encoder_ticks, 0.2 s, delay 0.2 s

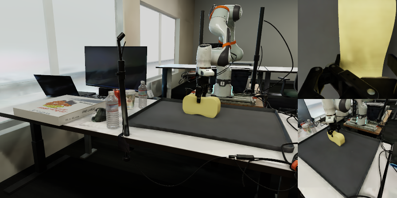R joints 0 14 -9 -136 3 150 -90, 503 -78 86, 0 -2 -100, -99 16 0, 86. Camera 1816 165 409, -88 -41 -23, -42 91 0
2051,2211,1950,506,2078,3755,1023,86

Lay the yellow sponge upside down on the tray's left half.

2042,2220,1960,519,2103,3751,995,25
